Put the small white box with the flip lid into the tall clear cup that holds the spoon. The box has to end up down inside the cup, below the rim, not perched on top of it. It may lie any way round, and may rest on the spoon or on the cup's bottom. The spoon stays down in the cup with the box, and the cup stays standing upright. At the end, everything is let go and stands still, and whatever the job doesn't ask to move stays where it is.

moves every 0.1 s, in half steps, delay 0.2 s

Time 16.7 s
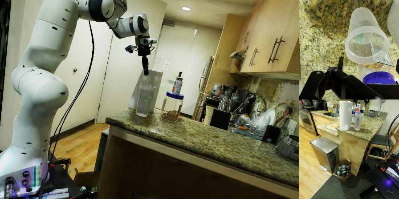C511 R505526544535594498503501600087e437467433

R494480511502498507500
R494480511502498507500
R496480511500498506500
R499482510
R501486511
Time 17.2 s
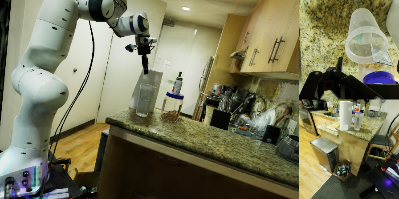C511 R504525544534594498504500600088e437467434

R503494509
R504500508
R503504503
hold
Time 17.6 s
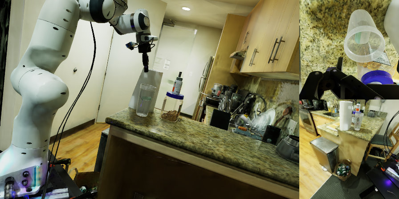C511 R504523545532595499503500600088e438468435

hold
hold
R499498497
R499498497
